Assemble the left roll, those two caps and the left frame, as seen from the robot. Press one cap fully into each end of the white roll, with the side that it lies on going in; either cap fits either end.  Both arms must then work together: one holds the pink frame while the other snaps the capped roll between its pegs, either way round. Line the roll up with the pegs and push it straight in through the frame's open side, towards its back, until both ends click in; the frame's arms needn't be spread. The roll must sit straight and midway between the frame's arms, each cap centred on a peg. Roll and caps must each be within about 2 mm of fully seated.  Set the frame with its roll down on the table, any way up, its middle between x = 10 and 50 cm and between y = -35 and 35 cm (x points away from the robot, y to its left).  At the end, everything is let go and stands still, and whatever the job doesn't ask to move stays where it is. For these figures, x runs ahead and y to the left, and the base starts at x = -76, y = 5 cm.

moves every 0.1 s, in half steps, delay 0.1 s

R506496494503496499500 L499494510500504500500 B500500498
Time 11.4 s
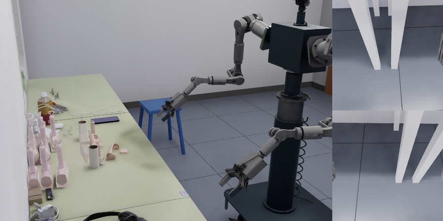C520 R489716809429566475467500594082e617665857 L560716603429566475469502595082e690664645 E500537

R512488485503492499500 L493486527501508503500
R512486483503492499500 L492484529501508504500
R512486483505492498500 L494486530501508504500e515492469
R512484483505490498500 L494486530501508503500e516490459
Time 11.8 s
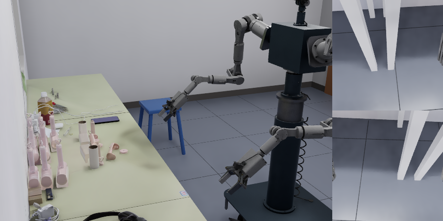C520 R493715806432568473463499593082e616664858 L559714607427565479473501596082e691664643 E500537

R512484483504490499500e490496518 L495486528499510502500
R510486484503492499500 L493484527499508502500
R512488483503492499500 L495486528499508502500
R512486483504490499500 L494484530501508504500e508492475
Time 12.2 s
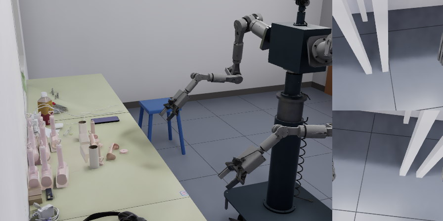C520 R496713803435570471456496590082e615664861 L558712612425564483479501598082e693663637 E500537

R513486481504490499500 L494486530501508503500e508492471
R510484482504492499500 L494486530499510502500
R513484481503492497500 L494484530501508503500
R513484481503490497500 L494486530501508503500
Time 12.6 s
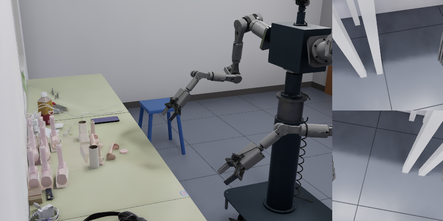C520 R500712800439573469450495587082e613663862 L558709617423563488485500599082e695661633 E500537

R510486484504490499500 L493484527501508504500
R510486484504492499500 L495486528501508503500
R512486483503492499500 L496486530501508503500e503492480
R513486481503490499500 L494484530501508504500e503492480
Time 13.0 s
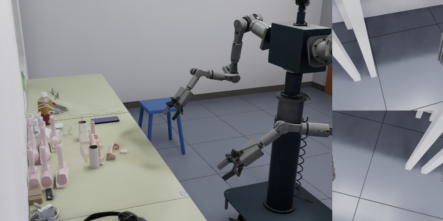C520 R503710797443575468445493583082e611663863 L557706622421561493491499600082e695661632 E500537

R512486483504490499500 L495486528499508502500
R513484481504490499500 L494484530501508503500
R513484481503490497500 L493482532501510503500
R510486482503492499500 L495486528501508503500
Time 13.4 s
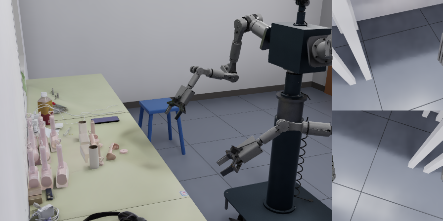C520 R506708794447578466439492579082e608662864 L556704628420560498496499600082e696659628 E500537

R510486482503492499500 L493486527501508504500
R513486481503490499500 L494484530501508503500
R511484481504490499500 L496484530501508503500
R513486481505490498500 L493484532501508504500
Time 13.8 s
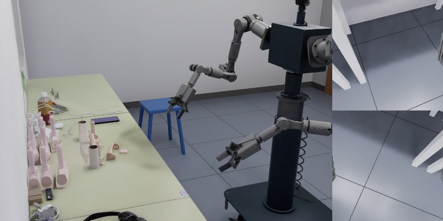C520 R510706791451580465433492574082e605661864 L556701633419559503502498600082e696659626 E500537

R511484481503492499500 L494484530501508503500
R511484481503492499500 L496484530501510503500
R513486481503490499500 L495484528499508504500
R510486482503490499500 L495486528499508502500
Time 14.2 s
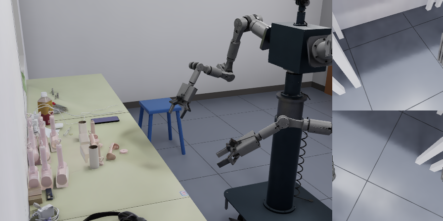C520 R513704788455582465429491569082e601661863 L555699638419558508508498600082e695658624 E500537

R512486483504492499500 L493484532501508503500
R513486481504492499500 L494484530501508503500
R513486481503490499500 L496484530501508503500
R511484481503490499500e474490502 L494482530501508504500
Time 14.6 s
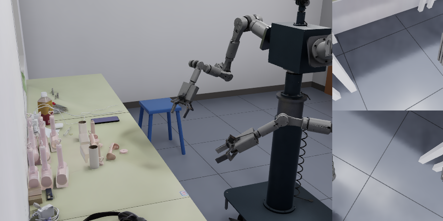C520 R517702784459584465424490564082e598660862 L554696643419557513514498599082e694657622 E500537

R513484481503490499500 L494484530501508504500
R510484482503490499500 L495486528501508503500
R510486482503492499500 L494486530501508503500
R513486481504492499500 L494484530501508503500
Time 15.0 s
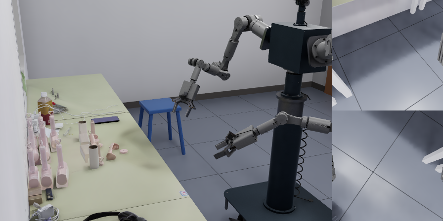C520 R520700781464586464420490559082e593658862 L554693648419555517519498598082e693656621 E500537

R513486479505490498500 L495482532501510503500
R512486479503490497500 L494482530501510504500
R511484481503490499500 L494484530501508504500
R513484481503490499500e473488497 L496486530501508503500
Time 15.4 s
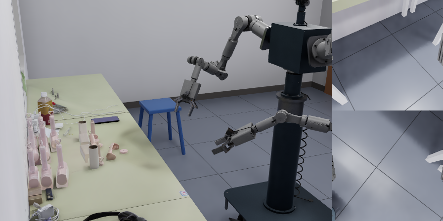C520 R523698778468588465416490553082e589657859 L553691654419554523526498597082e691655618 E500537

R511486481503492499500e473488497 L495484528501508503500
R510486482503492499500 L495484528501508503500
R513486481503490499500 L496484530501508503500
R513486481503490499500 L496484530501508503500
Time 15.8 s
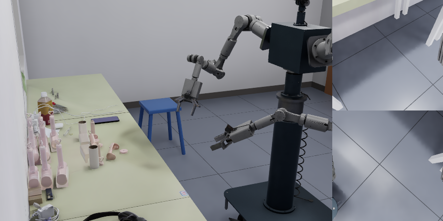C520 R527696775472590466412491547082e584655858 L552688659420553528531497595082e689654616 E500537

R513486479503490499500 L494482530501508504500
R513486479503490499500 L494482530501508504500
R513484479503490499500 L495484532501510503500
R511484481503492499500e472484490 L497486528501508503500
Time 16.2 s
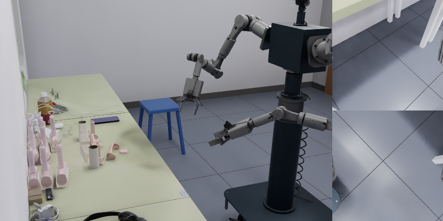C520 R530695772477592467409491540082e581653855 L551685664420551533537497593082e687654615 E500537

R513486481503492497500e471484492 L497484528501508503500
R513486481505490498500 L496484530501508503500
R512486479503490499500 L494482530501508504500
R513486479503490499500 L496484530501510503500
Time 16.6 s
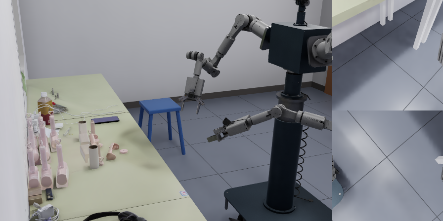C520 R533693769481593469406492534082e575650853 L551682670422550537542498591082e684652613 E500537

R515486482503490499500 L496484530501508503500
R513486479503490499500 L494482530501508504500
R513486479503492499500e477484486 L497484528501508503500
R513486479503492499500e475482487 L497484528501508503500
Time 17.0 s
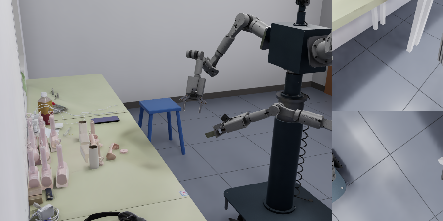C520 R537691766485595471404493528082e572648849 L550680675423548542547498588082e681651611 E500537

R513486481503490499500 L496482530501508504500
R513486479503490497500 L496484530501508503500
R515486480503490497500 L496484530501510503500
R513486479503490499500 L496484530499510504500
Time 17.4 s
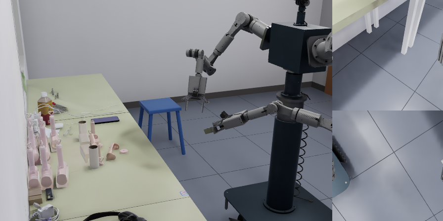C520 R540689763489596474402495521082e568646845 L549677680425546547552498585082e677650610 E500537

R513486481503490499500 L497486528499508502500
R513486481501492498500 L497484528501506503500
R507490486501494498500 L497488520
R506492487501494498500e486486493 L498492518501506503500
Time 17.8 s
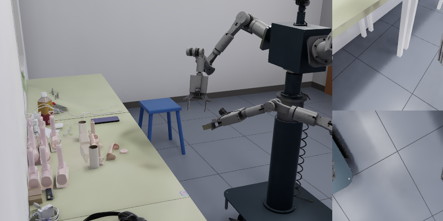C520 R543687760492597475401496516082e566644841 L548674685427546551556499583082e673648609 E500537

R509490486500494500500e484486492 L499490521501506503500
R509490486502494501500 L497488520502506501500
R509490486503494499500 L497488520
R506490487 L499488516499504502500e490500505
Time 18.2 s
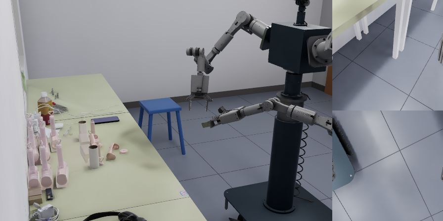C520 R545686758495597477401497511082e564642839 L548673688428545554560498580082e671647608 E500537

R505492487500496500500 L499492516499504502500
R506492489500494500500 L499492516501504503500
R506492489 L499492515
R506492489500496500500 L500492513501504503500
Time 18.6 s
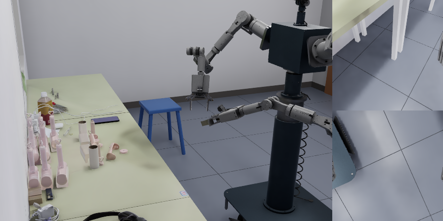C520 R546685757496597478400498509082e563640837 L548672690429544555561500579082e670647608 E500537

R506492489e489488494 L499492515
R504492489500496500500e489488496 L497494514
R503494492 L499492515500504500500
R505494491501496498500 L499492515
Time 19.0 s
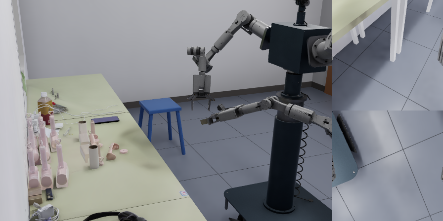C520 R548685756497598479400499506082e561639836 L548671692430543557563500578082e669646608 E500537

R506492489 L498492512501504503500
R504492489498496499500 L499492515
R504492489 L500494513
R505492491500496500500 L499492515500504500500
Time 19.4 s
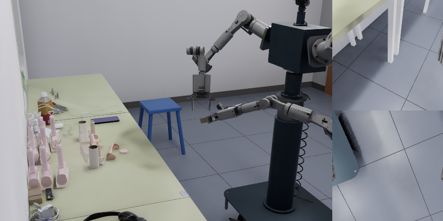C520 R549684755499598479400500505082e561638835 L547670693431543558564500577082e667645607 E500537

R503494491 L500494513
R501496492 L499496508
R501496496 L500498506
R499496496 L502498507
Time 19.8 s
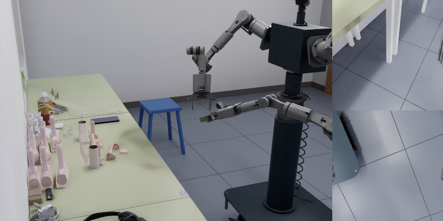C520 R549684754499598480400500503082e560638833 L547669695432543559565500576082e665645607 E500537

R499496496 L502498505
R501498498
R501498498
hold
B505501500
B510502500
B514502500
B517503500
B518503500
B518504500
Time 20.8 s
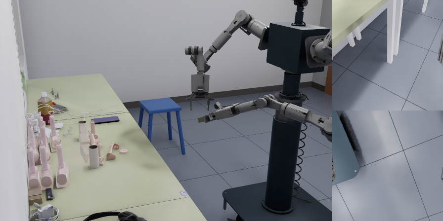C520 R546684753499598480400500503082e557638832 L544669694432543559566500576082e662645606 E500537

B518504500
B518504500
B518504500
B518504500
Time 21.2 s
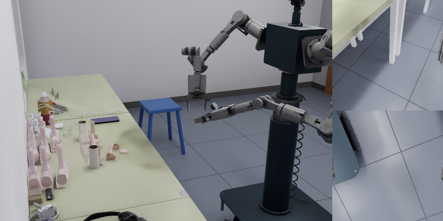C520 R542684750499598480400500503082e553638830 L540669691432543559566500576082e658645603 E500537

B518504500
B518503500
B518503500
B518503500
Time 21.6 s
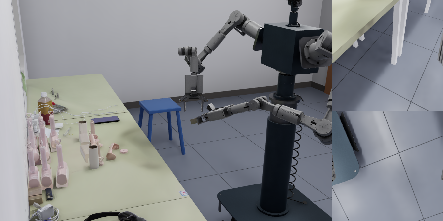C520 R537684748499598480400500503082e548638827 L535669689432543559566500576082e653645601 E500537

B518504500
B518504500
B518504500
B518504500
